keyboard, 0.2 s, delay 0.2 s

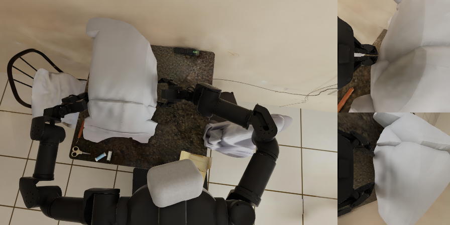R -65 1156 420, -69 66 31, 6 -37 93, 92. L -425 1168 403, 35 74 58, 24 53 -82, 0. Camera 1278, 0 97 26, 100 0 0

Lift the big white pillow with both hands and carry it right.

R> d7 s2 e1 x1 L> d9
